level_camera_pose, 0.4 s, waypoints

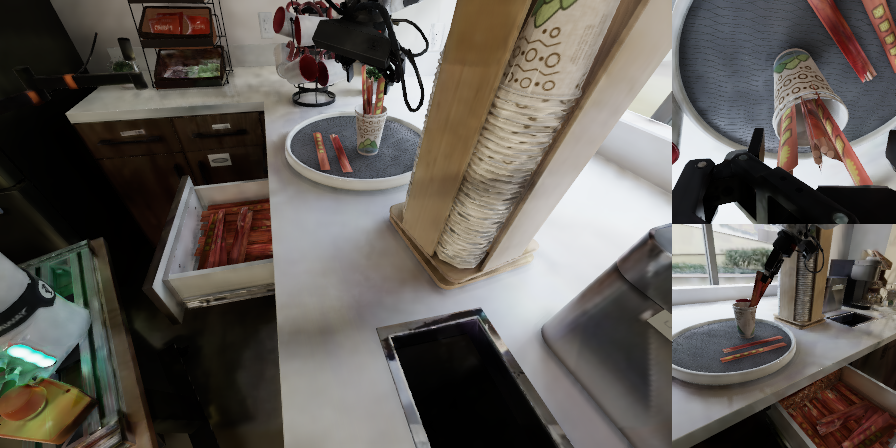R 76 194 667, 11 88 46, -87 -14 48, 85. Camera 416, 1 68 73, 100 -1 0
R519549417511588546413486548085

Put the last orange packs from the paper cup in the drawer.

R521551419514588545413489549085
